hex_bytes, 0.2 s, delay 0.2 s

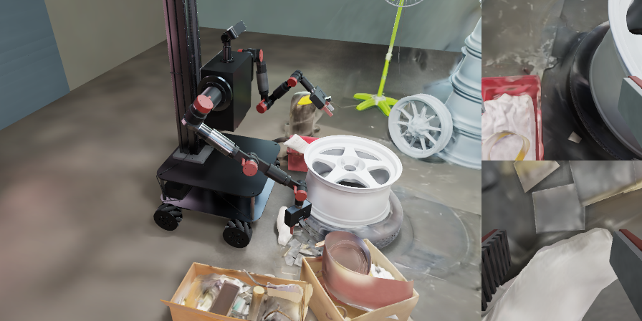R 286 1354 1347, 0 100 -1, -81 0 -58, 53. L 530 964 1922, 69 68 -22, -29 -1 -96, 70. Base. Camera 1467, 0 56 83, 100 0 0

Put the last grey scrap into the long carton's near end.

7E78528627E07E582A1B7800800800800800800000800800800
